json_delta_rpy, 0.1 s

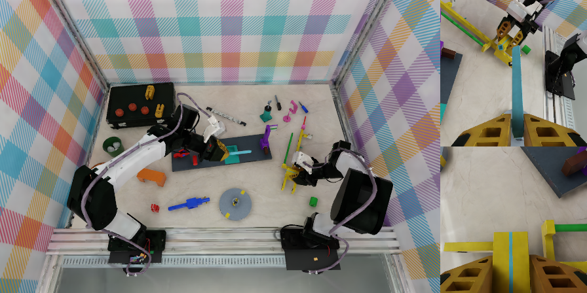R 230 -270 64, 24 66 -71, 94 -35 -1, 24. L 238 -12 216, -11 -88 -47, -88 -14 45, 8. Camera -163 1 960, 50 1 -87, -1 -100 -1

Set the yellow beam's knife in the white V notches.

{"right": {"position": {"x": 0.0, "y": -0.2, "z": 14.1}, "grip": 0.00}, "left": {"position": {"x": 0.3, "y": 0.5, "z": 0.0}, "rotation": {"roll": 0.2, "pitch": 0.0, "yaw": 0.2}, "grip": 0.00}}
